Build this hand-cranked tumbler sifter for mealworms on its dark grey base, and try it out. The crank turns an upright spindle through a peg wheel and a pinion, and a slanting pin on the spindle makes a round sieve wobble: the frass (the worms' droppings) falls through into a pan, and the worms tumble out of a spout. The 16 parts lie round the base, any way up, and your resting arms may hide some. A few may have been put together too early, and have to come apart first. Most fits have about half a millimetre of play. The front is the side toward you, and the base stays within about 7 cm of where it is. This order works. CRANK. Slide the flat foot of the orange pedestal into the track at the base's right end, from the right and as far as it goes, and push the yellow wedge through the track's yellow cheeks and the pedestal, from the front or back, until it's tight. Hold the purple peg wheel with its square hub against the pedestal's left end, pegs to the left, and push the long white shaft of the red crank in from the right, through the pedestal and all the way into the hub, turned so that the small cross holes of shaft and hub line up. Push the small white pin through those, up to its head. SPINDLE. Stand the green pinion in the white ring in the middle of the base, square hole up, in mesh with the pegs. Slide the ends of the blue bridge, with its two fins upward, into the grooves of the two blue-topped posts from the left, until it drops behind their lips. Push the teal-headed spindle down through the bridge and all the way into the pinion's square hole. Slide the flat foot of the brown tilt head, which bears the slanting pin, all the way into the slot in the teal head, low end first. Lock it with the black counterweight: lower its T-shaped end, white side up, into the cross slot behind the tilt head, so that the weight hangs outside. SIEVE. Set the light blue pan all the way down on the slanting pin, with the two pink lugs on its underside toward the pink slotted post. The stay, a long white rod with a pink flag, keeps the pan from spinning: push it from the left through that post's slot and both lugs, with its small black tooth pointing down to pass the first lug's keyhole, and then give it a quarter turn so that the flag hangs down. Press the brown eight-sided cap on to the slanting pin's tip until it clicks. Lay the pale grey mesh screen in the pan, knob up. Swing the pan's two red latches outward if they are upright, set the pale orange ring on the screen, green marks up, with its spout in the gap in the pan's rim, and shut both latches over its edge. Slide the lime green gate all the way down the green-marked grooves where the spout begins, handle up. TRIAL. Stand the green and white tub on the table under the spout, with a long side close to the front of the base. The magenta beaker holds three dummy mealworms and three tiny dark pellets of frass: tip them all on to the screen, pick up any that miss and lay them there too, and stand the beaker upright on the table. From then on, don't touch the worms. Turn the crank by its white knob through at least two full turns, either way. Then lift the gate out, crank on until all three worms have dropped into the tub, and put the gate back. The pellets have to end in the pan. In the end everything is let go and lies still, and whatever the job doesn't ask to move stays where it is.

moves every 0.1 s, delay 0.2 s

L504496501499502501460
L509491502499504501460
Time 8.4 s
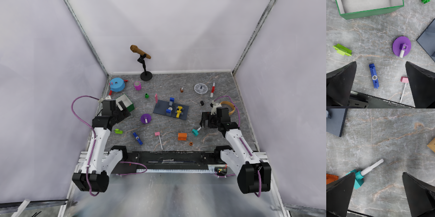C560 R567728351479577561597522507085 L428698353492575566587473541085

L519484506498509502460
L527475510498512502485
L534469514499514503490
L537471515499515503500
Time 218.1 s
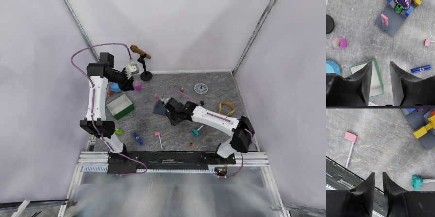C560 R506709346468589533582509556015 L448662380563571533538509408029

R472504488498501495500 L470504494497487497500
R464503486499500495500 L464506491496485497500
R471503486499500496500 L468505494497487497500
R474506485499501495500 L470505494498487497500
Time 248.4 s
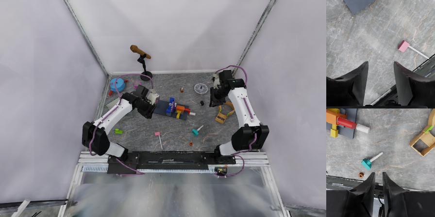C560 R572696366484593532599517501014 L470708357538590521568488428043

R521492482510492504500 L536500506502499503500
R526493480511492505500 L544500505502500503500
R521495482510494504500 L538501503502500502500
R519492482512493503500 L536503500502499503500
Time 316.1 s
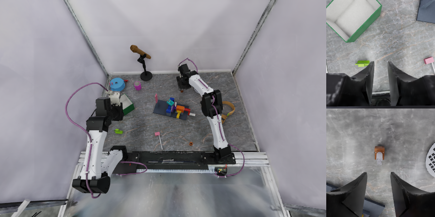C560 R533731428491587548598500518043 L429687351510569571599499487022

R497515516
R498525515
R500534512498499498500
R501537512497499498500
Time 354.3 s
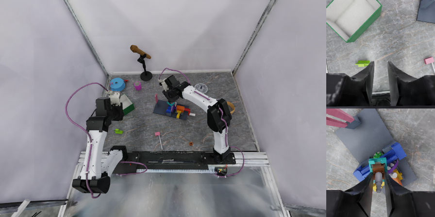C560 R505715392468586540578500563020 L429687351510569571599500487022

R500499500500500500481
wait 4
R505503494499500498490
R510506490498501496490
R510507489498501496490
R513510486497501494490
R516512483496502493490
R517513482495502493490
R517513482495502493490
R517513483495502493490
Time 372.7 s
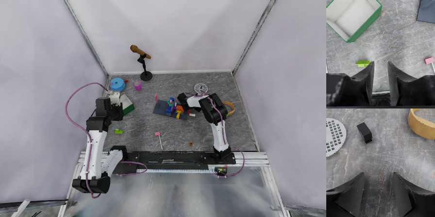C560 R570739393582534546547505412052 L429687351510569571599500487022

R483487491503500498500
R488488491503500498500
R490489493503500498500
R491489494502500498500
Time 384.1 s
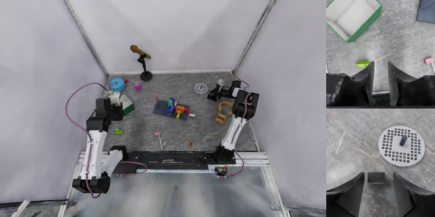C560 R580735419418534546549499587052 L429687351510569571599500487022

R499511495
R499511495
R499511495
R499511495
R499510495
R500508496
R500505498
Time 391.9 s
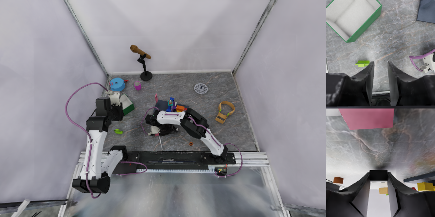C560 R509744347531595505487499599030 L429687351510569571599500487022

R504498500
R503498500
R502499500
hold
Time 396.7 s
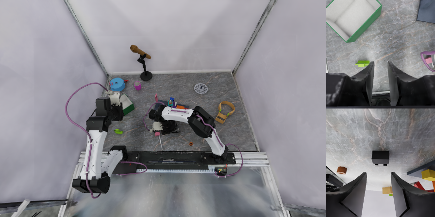C560 R513737346521598496492505600044 L429687351510569571599500487022

R486492505498497537506
R485491507500496538500
R483490507502495538500
R483489508504494538500
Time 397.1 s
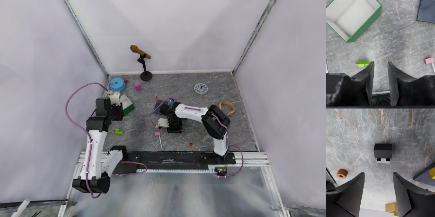C560 R517737345496599490494510599052 L429687351510569571599500487022

R482488509506494536500
R481486509507493534500
R480486510508493529500
R480486509507494524500
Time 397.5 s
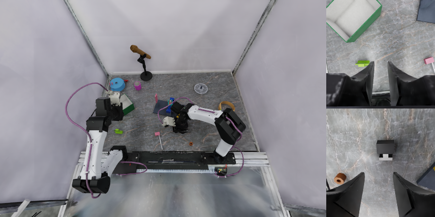C560 R519737345470595490492508599052 L429687351510569571599500487022

R480490508506495517500
R482493506504496511500
R484494506503497509500
R486493505503497508500
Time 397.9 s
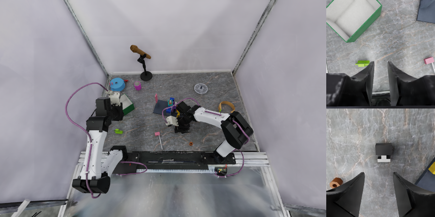C560 R518736345457590492489503599052 L429687351510569571599500487022

R487494504503497508500
R487494503502497507500
R488494503502497507500
R488493504502497507500
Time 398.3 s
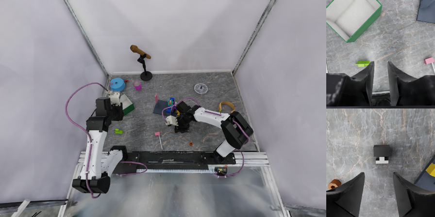C560 R517736346456590493489502599052 L429687351510569571599500487022

R489494504502497506500
R491494503502498505500
R494496502502499503500
R497496502
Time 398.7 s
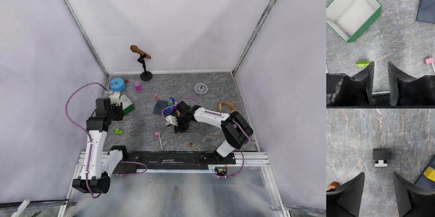C560 R515735346453588493488501599052 L429687351510569571599500487022

R499497501
R501498501
R501498500
hold
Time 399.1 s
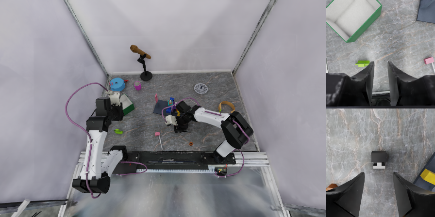C560 R514735347451587494487500599052 L429687351510569571599500487022

hold
hold
hold
hold
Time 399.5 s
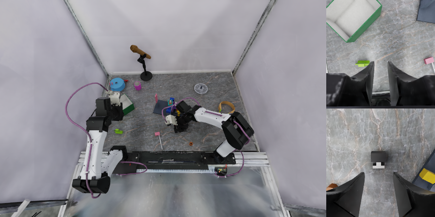C560 R514734347450587494487499599052 L429687351510569571599500487022

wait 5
R497508497498500499500
R494515495497500497500
R491522495498500497500
R489526496498500497500
R490526498499501498500
R492520501
R492517501
R493515501
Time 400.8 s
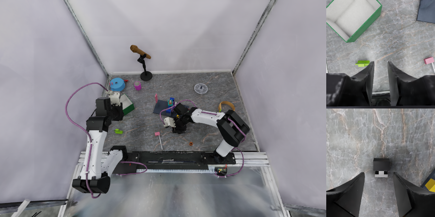C560 R511739345452587492485501599052 L429687351510569571599500487022

R493516500
R495516499
R495510500499501499500
R496505500500500501500
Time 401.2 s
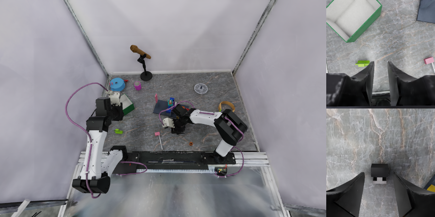C560 R510742346451587493486500599052 L429687351510569571599500487022

R497503500
R497503500
R497503500
R497503499
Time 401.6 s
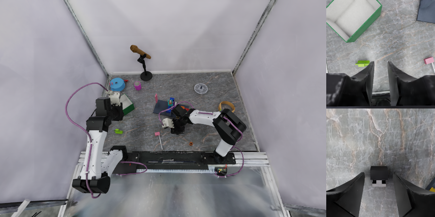C560 R509743346451587493486500599052 L429687351510569571599500487022

R498503499
R498503499
R498503499
R499503498
R499503498
R500503498
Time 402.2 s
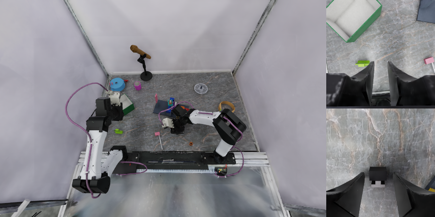C560 R508742346450587494486499599052 L429687351510569571599500487022

R500503498
R501503499
hold
hold
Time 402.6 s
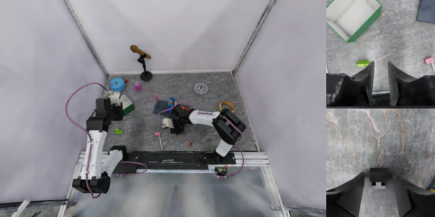C560 R508743346451587493486499599052 L429687351510569571599500487022

R500499500499500500460
R500499500499500500460
R500499500499500500460
R500499500500500500472
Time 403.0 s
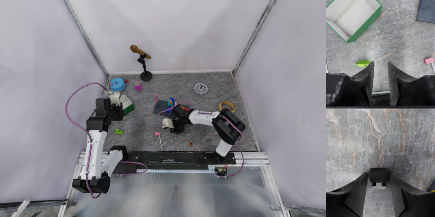C560 R508743346451587493486500599035 L429687351510569571599500487022

R500499500500500500471
R500499500500500500471
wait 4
R498491503501500501490
R495482507502501502490
R496475511502503502490
R495468516502505502490
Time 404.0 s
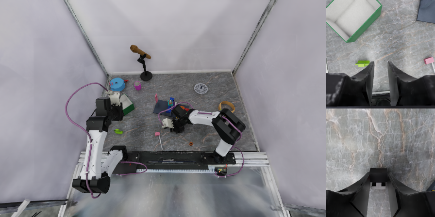C560 R508743346451587493486500599030 L429687351510569571599500487022

R491461525502509502490
R489457532502512501490
R486451541503517500490
R485449546503520498490
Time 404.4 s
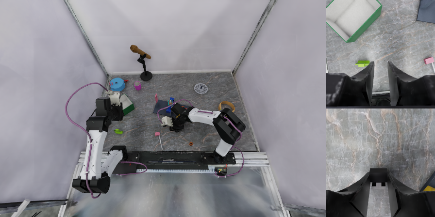C560 R508739348452587492489503599030 L429687351510569571599500487022

R484448546502523496490
R484448544500524495490
R484447539500525495490
R484446535500525496490
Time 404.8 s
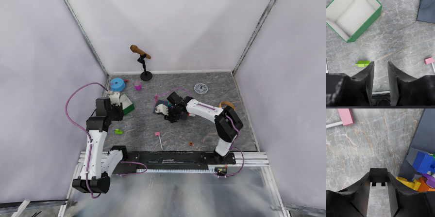C560 R501723360450586502505500600030 L429687351510569571599500487022

R488450535500526496490
R493455538500528497490
R497467542500529497490
R500477545500529497490
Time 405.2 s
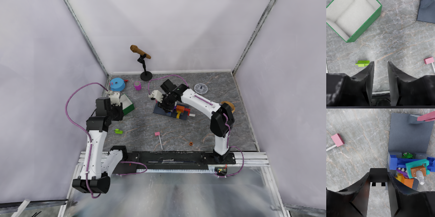C560 R494707372452587512527501596030 L429687351510569571599500487022

R504487536501523497490
R507495540502522498490
R508500543503522499490
R505497543505520501490
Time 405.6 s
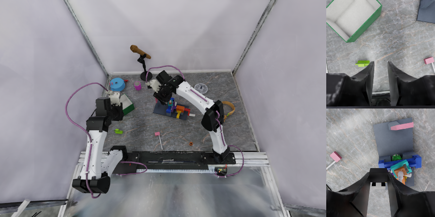C560 R492702382457588520547503588030 L429687351510569571599500487022

R505501546506519502490
R507504542507517502490
R504501542508515503490
R501495535509511503490
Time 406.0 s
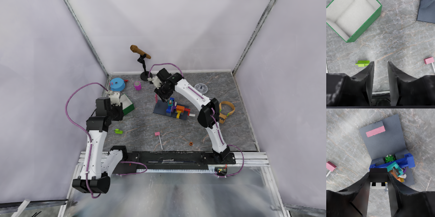C560 R494707390463589524561504579030 L429687351510569571599500487022

R502495530509509503490
R503495524509507503490
R504496522509507503490
R506499519508506502490
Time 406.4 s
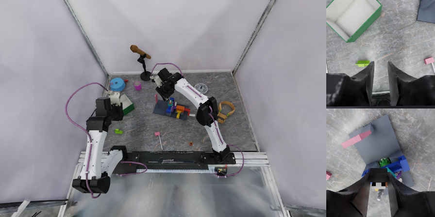C560 R496711395465590527567504574030 L429687351510569571599500487022

R507495517508505502490
R506490517509505502490
R503487516509504502490
R502487513509503502490
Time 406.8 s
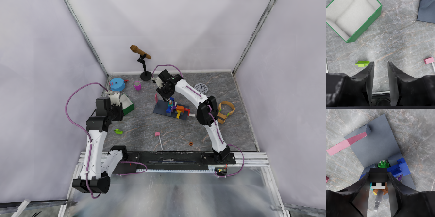C560 R497716396466590527569505572030 L429687351510569571599500487022

R502489511507503501490
R501488511507503501490
R502488510507503501490
R502488510507502501490
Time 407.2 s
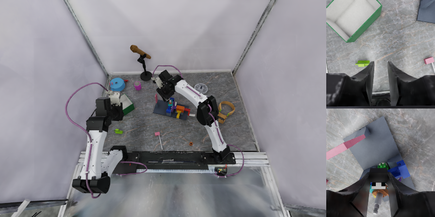C560 R496717397465589528569505572030 L429687351510569571599500487022

R502488510507502501490
R502488510507502501490
R503488510507502500490
R502488510507502501490
R502489509506502500490
R501489506504501501490
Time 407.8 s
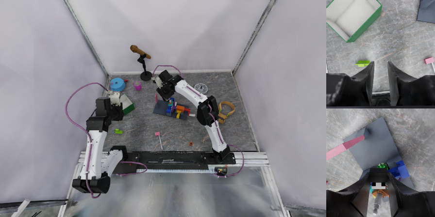C560 R496716398465589530570504571030 L429687351510569571599500487022

R501489504503501501490
R500490502
R499490501
R499493501
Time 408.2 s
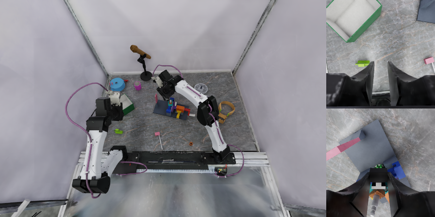C560 R497716399467588533571501570030 L429687351510569571599500487022

R499497501
hold
hold
hold
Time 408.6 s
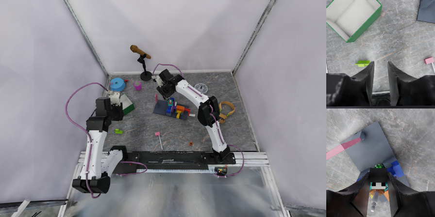C560 R497714400466587534571500570030 L429687351510569571599500487022

R500502499
R501505498500499501490
R501506498
R504507495
R506506493
R505506492
R504504495
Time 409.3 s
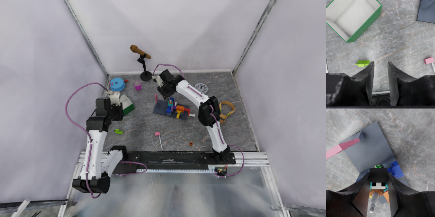C560 R498714400465587535571500570030 L429687351510569571599500487022

R503504497500500499490
R503506498
R503507497
R503507496
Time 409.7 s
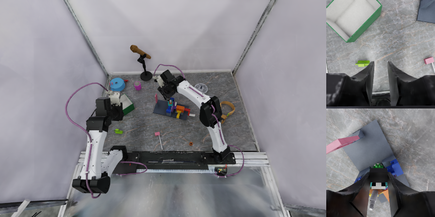C560 R498714399465587536571500570030 L429687351510569571599500487022

R502507496
R502507496
R502506496
R501504497
R500501498
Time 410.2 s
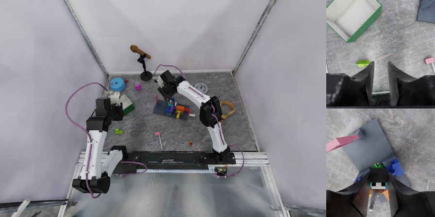C560 R499715399465587535571500570030 L429687351510569571599500487022

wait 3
R499501498
R499503498
R499503498
R499503499
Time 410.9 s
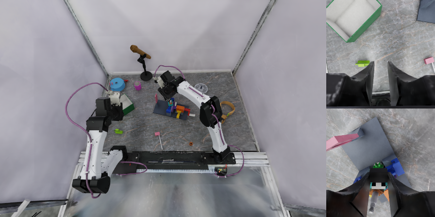C560 R499715398466587535571500570030 L429687351510569571599500487022

R500502499
R500502499
R500502500
R500502499
R501504500
R500505500
R501507500
R501507499
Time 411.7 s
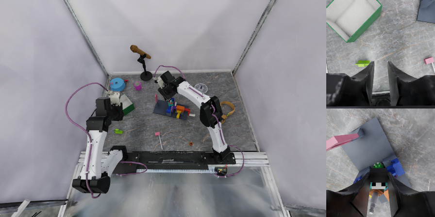C560 R499716398465587535571500570030 L429687351510569571599500487022

R501507499
R501507499
R501507499
R501507499
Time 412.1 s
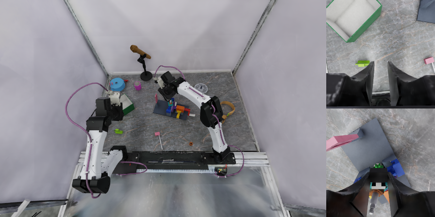C560 R499716398465587536571500570030 L429687351510569571599500487022

R501507499
R501507499
R501506499
R501506498
R501506498
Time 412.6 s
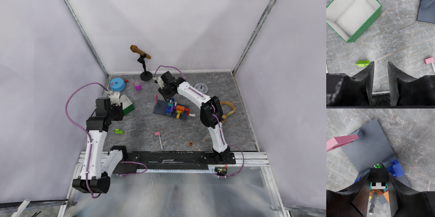C560 R499716399465586536572500570030 L429687351510569571599500487022

R501506498
R501506499
R501506499
R501506499
R501506499
R501505499
R501505499
R502505499
R501505498
R501505499
R500500500500500500490
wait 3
R500498499
R499494498
R498492498
R498489497500499501490
R498486497
R497484496
R497487496
R497490497
R497494497500499501490
R497497497
R497499496
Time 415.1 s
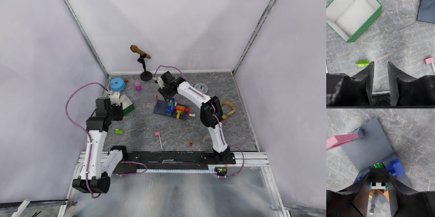C560 R499716398465587536571500570030 L429687351510569571599500487022

R498499497
R500498498500500500490
R500498498
R500498498
R500498498
R500498498
R500498498
R500498498
R500498498
R500498498
R500499496499500500490
R500500494
R500499496
R500499497
R500499497
R500499497
R500499497
R500499497
R500499497
R500499497
R500499497
R500499497
R500500497
R500500497
R500501497
R500501497
R500500497
R500500497
R500500497
R500501497
R500502497
R500504497
R500505497
R500507497
R500506497
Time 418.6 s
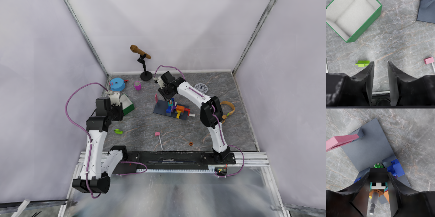C560 R499716399465586536571500570030 L429687351510569571599500487022

R501506496
R501507496
R501506496
R501506496
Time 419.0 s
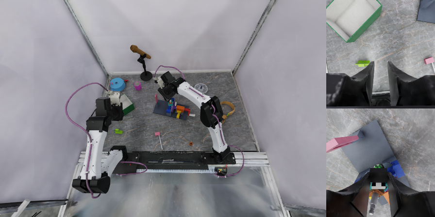C560 R499716399464586537572500570030 L429687351510569571599500487022

R501506496
R501506496
R501506496
R501504496
R500501497
R500498497499500500490
R500495498
R499492499
R499489500500500500490
R499488500
R498487498
R498486495499500500490
R498489496
R498493496
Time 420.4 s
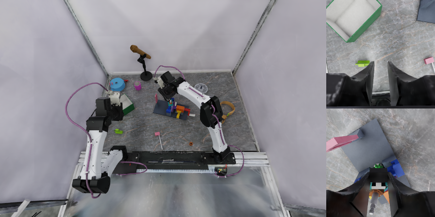C560 R499716399465587536572500570030 L429687351510569571599500487022

R497496497
R497499496
R497499496
R498499496
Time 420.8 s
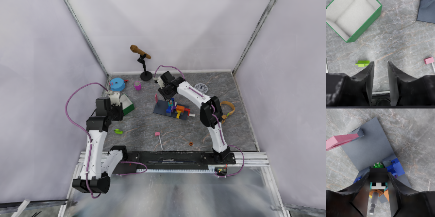C560 R499716398466587535572500570030 L429687351510569571599500487022

R498499496
R498498496
R498498495
R498498495
R498498495
R498498495
R498498495
R498499495
R498499494
R498499494
R498499494
R498499494
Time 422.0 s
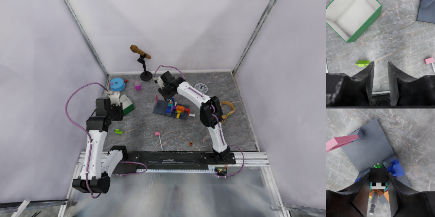C560 R499716399465587536572500570030 L429687351510569571599500487022

R498499494
R498499494
R498499494
R498499494
R498499494
R499499495
R499500496
R498500495
R498501494
R498501494
R498501494
R499501494
R499501494
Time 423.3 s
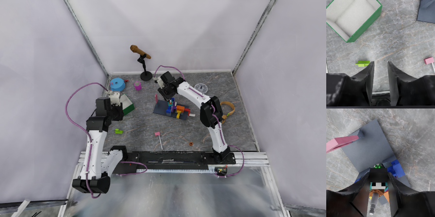C560 R499716399465586536572500570030 L429687351510569571599500487022

R499501494
R499501494
R499502494
R499504494
R499505494
R499507494
R499507494
R499507494
